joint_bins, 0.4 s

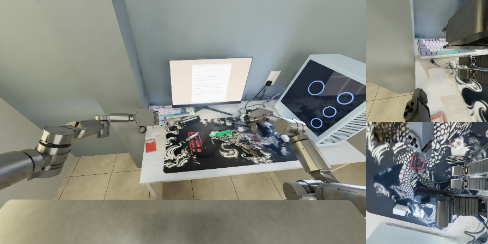R joints -67 83 -95 77 22 -38 140, 609 -488 52, -22 -23 -95, -96 24 16, 59, tips -59 -58 142, -75 -126 142, -51 -144 139, -6 -90 64. L joints -139 -87 -157 2 -21 -75 -12, 613 197 75, 38 22 -90, 57 -82 4, 93, tips -60 63 142, -80 166 130, -58 193 128, -11 105 32. Torso joints 28. Base. Camera 57 -1 686, 69 -1 -72, 0 -100 1

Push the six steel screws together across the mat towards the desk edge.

128 131 129 126 123 130 130 126 128 128 128 128 128 128 128 128 128 128 128 128 128 128 128 128 128 128 128 189 128 128 128 128 128 128 128 128 128 128 128 128 128 128 128 128
